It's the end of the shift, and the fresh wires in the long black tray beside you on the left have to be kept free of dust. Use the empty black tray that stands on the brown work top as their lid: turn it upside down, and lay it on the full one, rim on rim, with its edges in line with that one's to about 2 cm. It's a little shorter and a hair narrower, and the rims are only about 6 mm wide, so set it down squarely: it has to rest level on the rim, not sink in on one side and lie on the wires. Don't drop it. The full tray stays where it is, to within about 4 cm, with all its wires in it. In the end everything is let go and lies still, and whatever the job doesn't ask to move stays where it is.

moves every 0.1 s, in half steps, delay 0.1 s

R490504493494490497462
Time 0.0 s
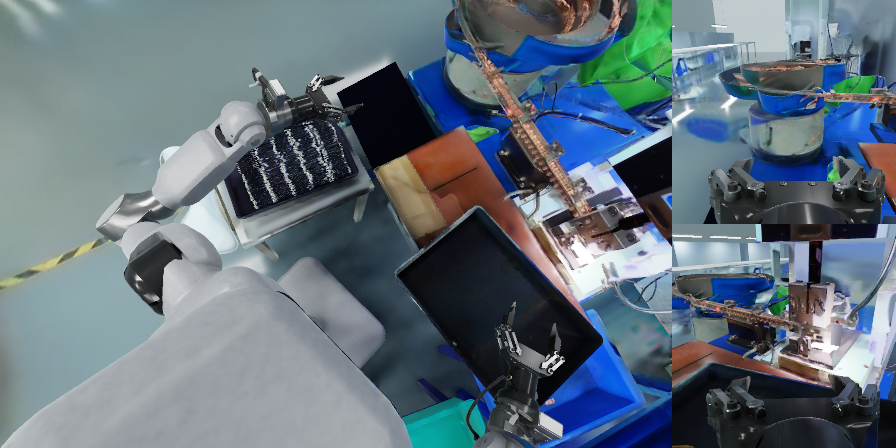C575 R612682251545528585589494454088e509688132 L511678387583526549551500414088e382687296

R482510484490480495462
R475522468480470494472e532412429
R467528459476462492491e542394422
R462530454475458491500
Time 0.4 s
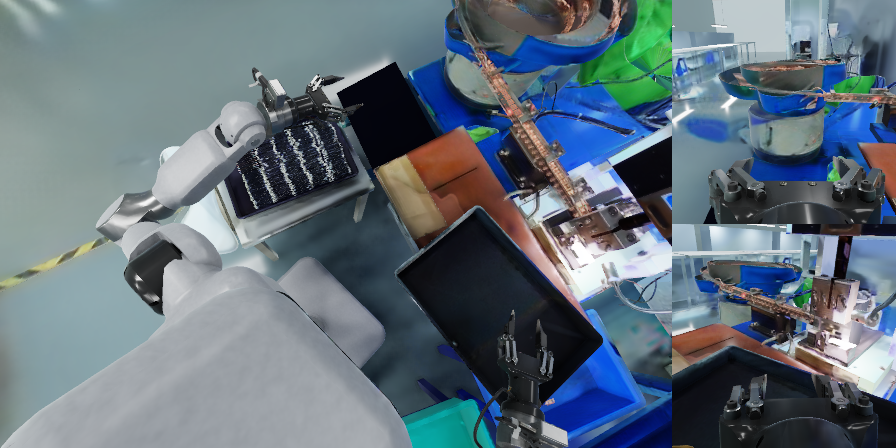C575 R606683249530534589595487473051e513678124 L511678387583526549551500414088e382687296

R466530452475458491500
R467528454473458489500
R467528454473458489500
R466528455475458491500
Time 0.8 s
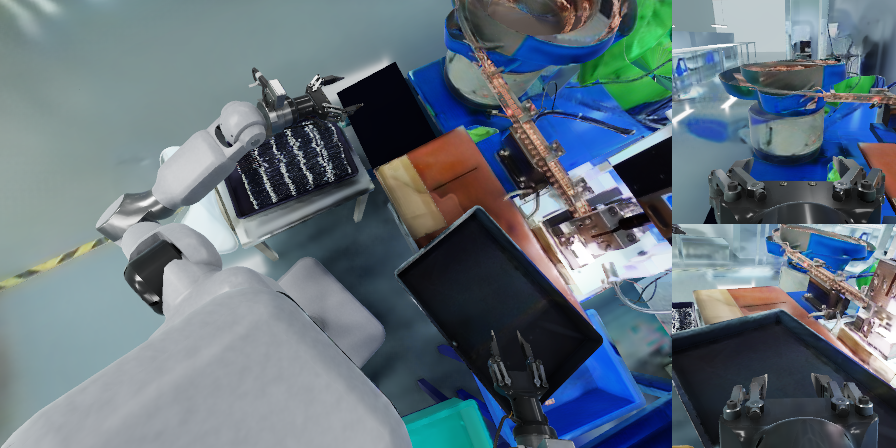C575 R596689242504549587597478508050e522662115 L511678387583526549551500414088e382687296

R464526457475458491500
R464524457475458491500
R463524458476456489500
R470520465480464491500e545442496
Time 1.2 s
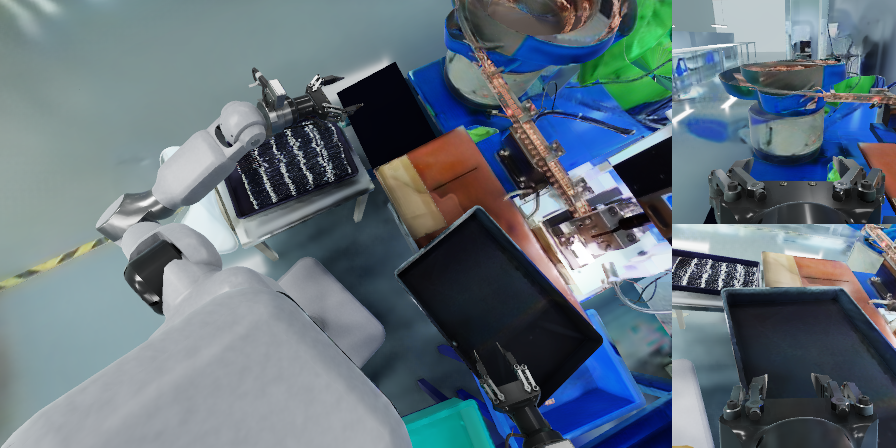C575 R587694234481564574587476543050e532653113 L511678387583526549551500414088e382687296

R475518471483470494500e540440495
R479514475486476497500
R488510481489484497500
R495506491494492497500
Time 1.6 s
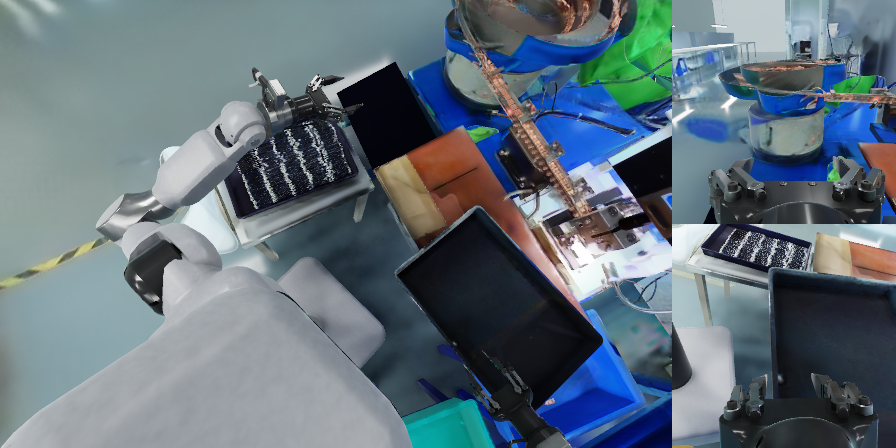C575 R581697229470573561575478563050e539644113 L511678387583526549551500414088e382687296

Re503482497
Re500484497
hold
hold
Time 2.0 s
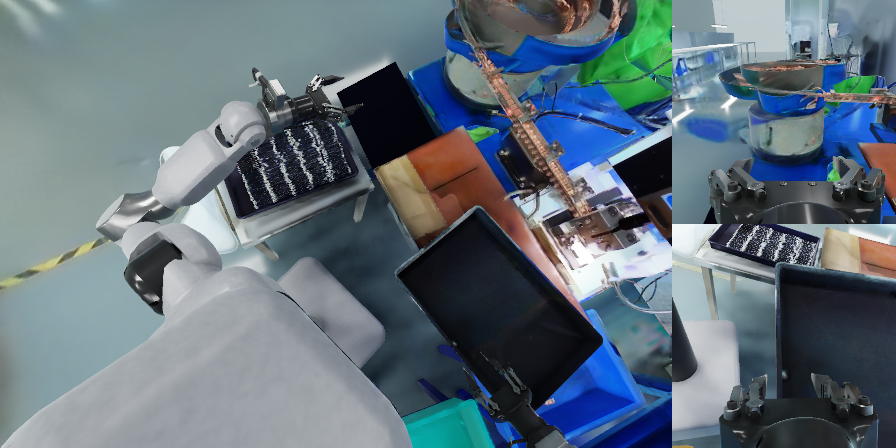C575 R580698228469574559573479565050e540642113 L511678387583526549551500414088e382687296

hold
R491512505
R484526509
R473550518
R465564524e507474499
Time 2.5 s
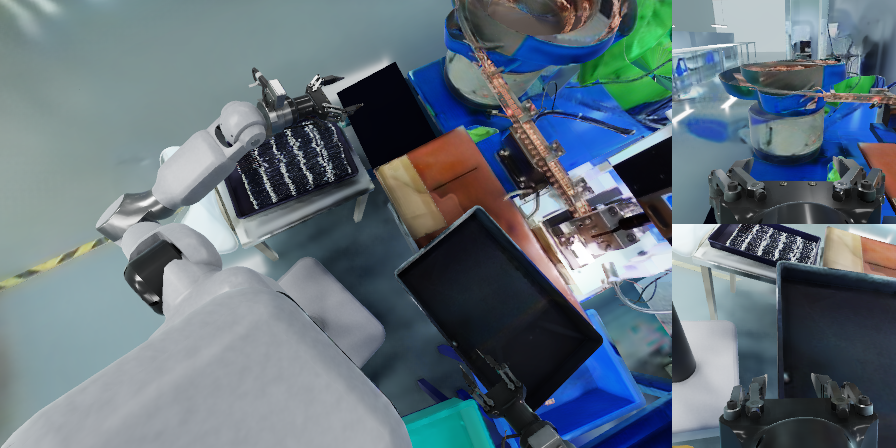C575 R579702230470574560573478565050e541641113 L511678387583526549551500414088e382687296

R467558526e518474502
R472548526
R484534524
R487526515
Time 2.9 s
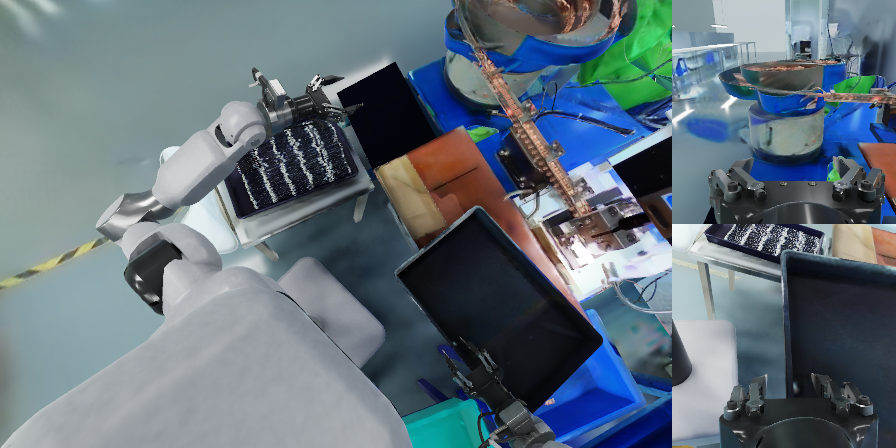C575 R574712236469574560573478565050e544638114 L511678387583526549551500414088e382687296

R494514505499502501460
R497506500499502501460
R500502500500500500462
R499502499500500500481
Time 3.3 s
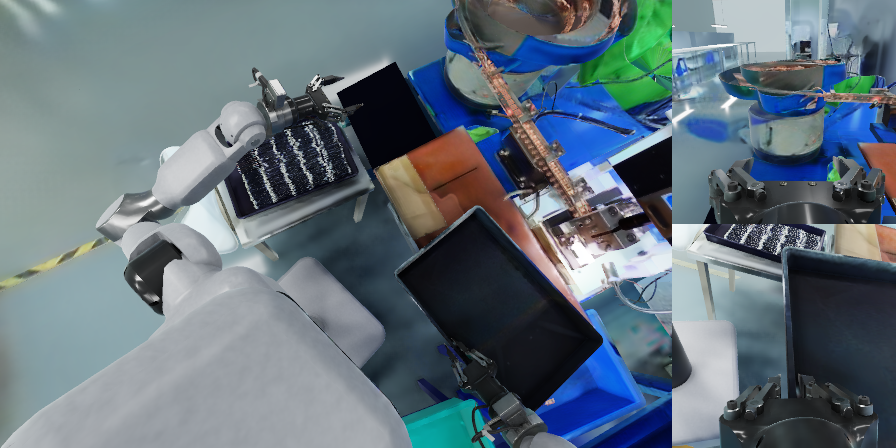C575 R573714238469574560573479564019e546637114 L511678387583526549551500414088e382687296

R499502499500500500494
R499502499500500500494
R499502499500500500494
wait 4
R499496499506502495494
R497494497512504489494
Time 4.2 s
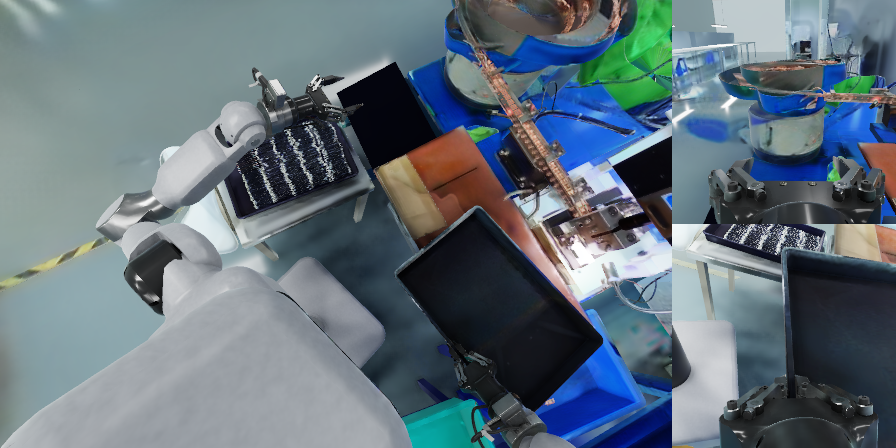C575 R572714237470574560573477564008e544637114 L511678387583526549551500414088e382686296

R494486497519506482494 Le475464518
R492478500525506477494 Le467452523
R487470501533508468494 L499506499
R489462505541510462493
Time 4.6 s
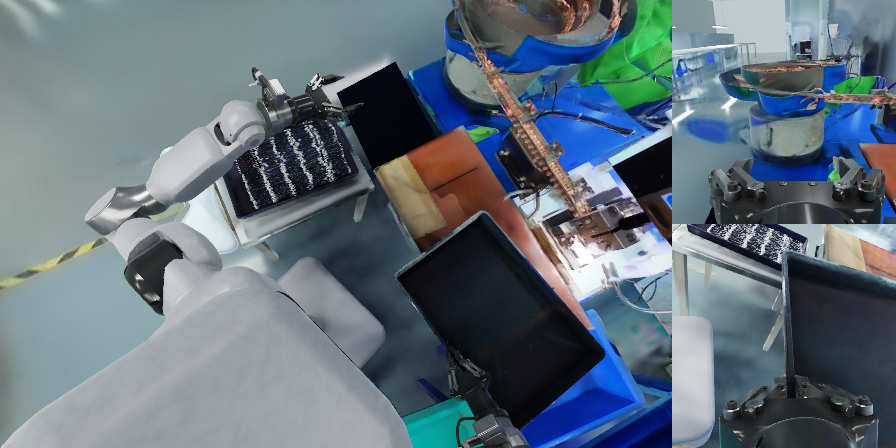C575 R572712235483568571571458556008e525641110 L511678387583526549551500414088e379682299

R486458511542510460493 Le475458521
R488456517542510460493 Le470446526
R491450528542510460493 L497496497503502500500
R495448535542510460493 L497486494507502496500
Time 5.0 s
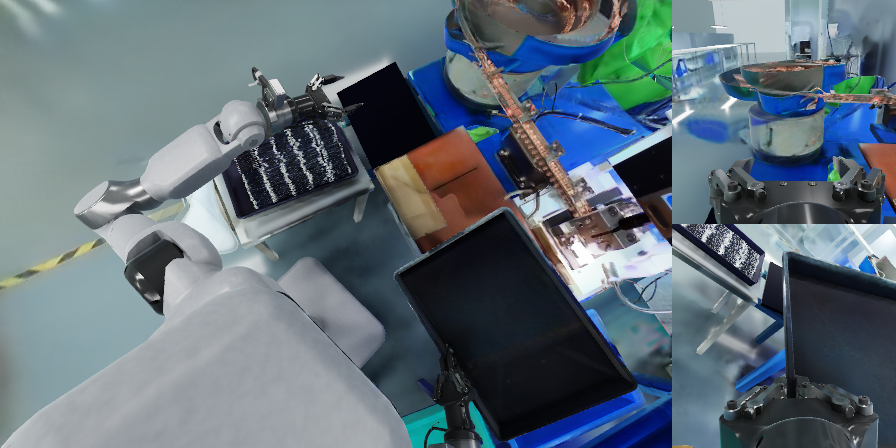C575 R569704236506547588557426536008e492648113 L511678387583525549551500414088e376677300

R497444547541508459493 L493468493512504492500
R500442552539508460493e423572570 L492460486514506489500e472470488
R504438560538506461493e463554548 L488446481520508489500e468470481
R501440565536504463493 L487442471523510489500
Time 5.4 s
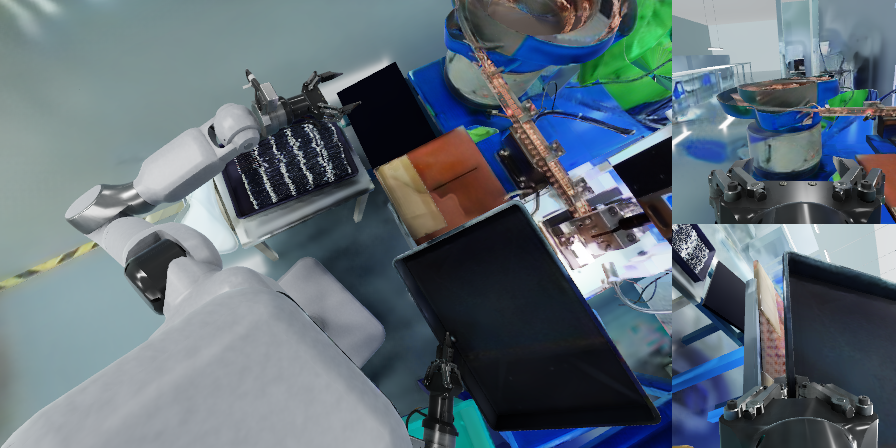C575 R567694243521519596533406511008e471663127 L509672384586516548548506412088e373676297

R501436574535502464493 L487434471524510488500
R502432578535502467493e513572543 L487436469524512488500
R502426584532500467493e534570534 L485432470523512489468
R500428588529500470493 L485432470523512489468
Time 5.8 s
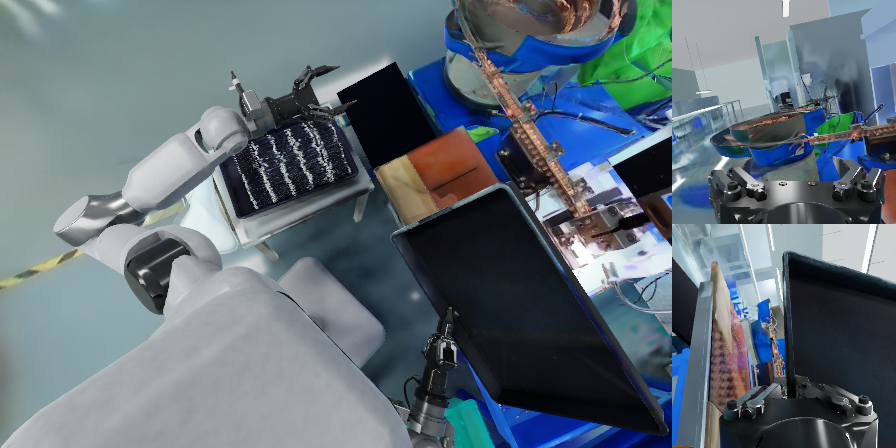C575 R566683257525492597509401490008e470676137 L506660378591502542541519411083e370675290

R500422591529498470493 L485426470524512491478
R502418589528498471493e581572525 L485426470523512492495
R502414589526498472493e603564513 L485422470524512491500
R493416592523496472493 L485422470524510491500
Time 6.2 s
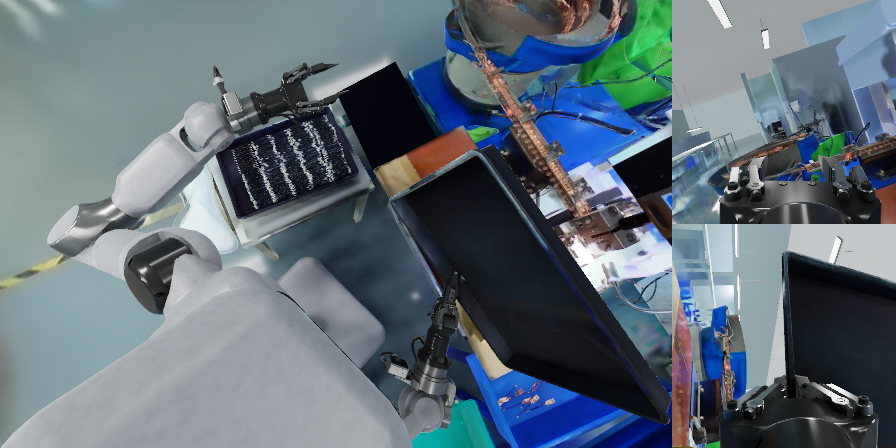C575 R565669275520471593488405473008e481691145 L502647372594491534535533412057e368675286

R496408589525498474494 L484420468524510491500
R498404585525498474493e609560554 L484418466524512491500
R495402582525498474493e629550549 L484420466524512491500
R488406583523498472493 L483420464524512491500
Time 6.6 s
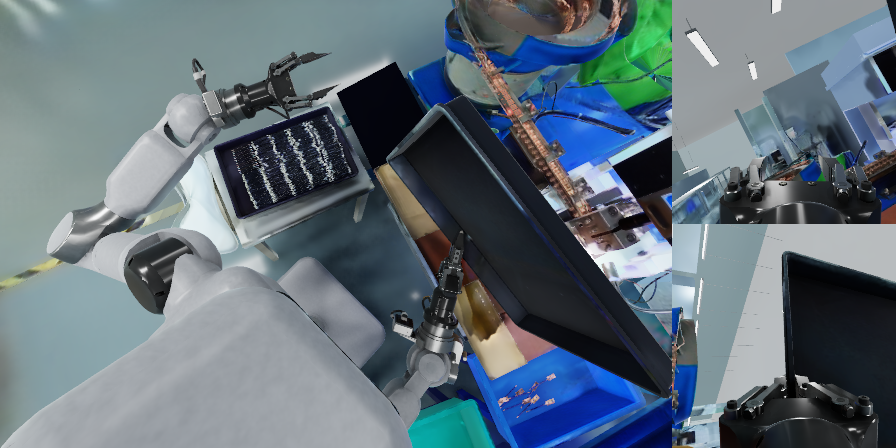C575 R564653293513454588472413459008e499704156 L498634365595483525530547417057e368676283

R491404580525498474494 L483420461526512489500
R495400576525498474494e616528588 L483418461524514488500
R497402572525500474494e629514584 L484422460524514488500
R491406572525498471494 L484420460526512489500
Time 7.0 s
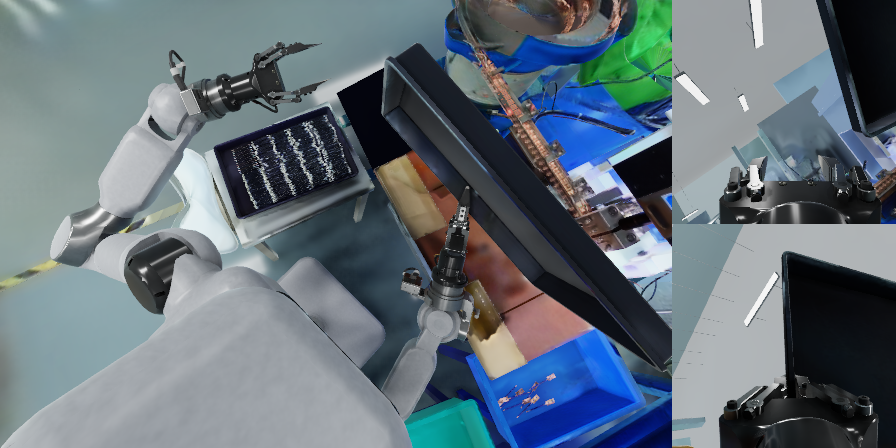C575 R561637307504441581459425447008e517711170 L494623359596476515527558423057e369677283

R494410572526498472494 L483420458526514489500
R501410571529498473494e606482612 L481418457526514489500
R502414569529498473494e616466611 L483420458524514488500
R502418569528498471493 L483418456524514488500
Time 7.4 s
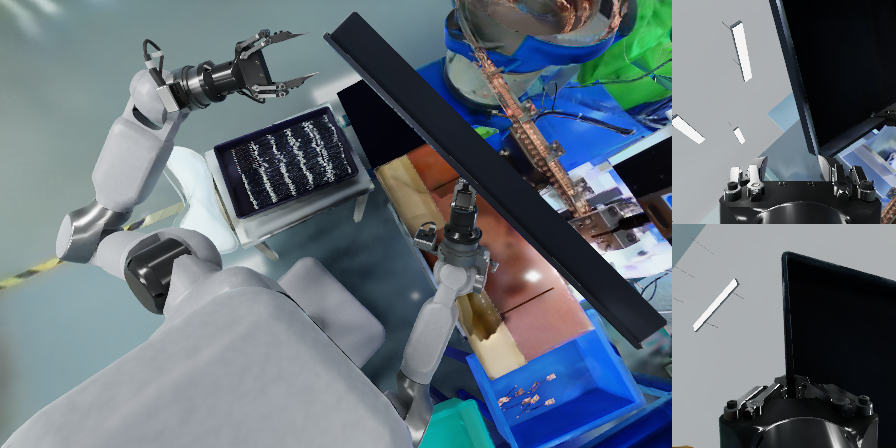C575 R558618322488426567446449433008e540710194 L489609351595469502524571433057e370677286

R502430564528498474494 L483426461523512489500
R508438558525498479493e576442598 L484430463521512491500
R510450548520498484493e574440573 L488440467517512492500
R507456540516498485493 L490446469514510492500
